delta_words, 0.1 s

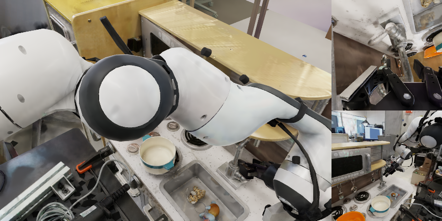R 247 655 458, -32 58 75, -95 -23 -23, 50. Camera 777, 0 69 72, 100 0 0

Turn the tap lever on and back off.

R right 16 down 14 away 1 tipnear 7 cw 10 tipleft 8 open 1
